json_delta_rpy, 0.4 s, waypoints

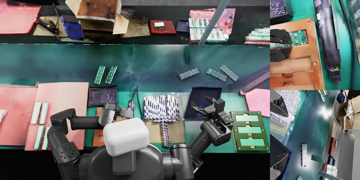R 381 -446 237, 77 31 -56, 37 -93 -1, 92. L 307 103 65, 0 0 -100, -97 23 0, 3. Camera 38 -44 1337, 35 0 -94, -2 -100 -1

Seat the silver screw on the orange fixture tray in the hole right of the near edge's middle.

{"left": {"position": {"x": 2.8, "y": -0.2, "z": -5.9}, "grip": 0.00}}
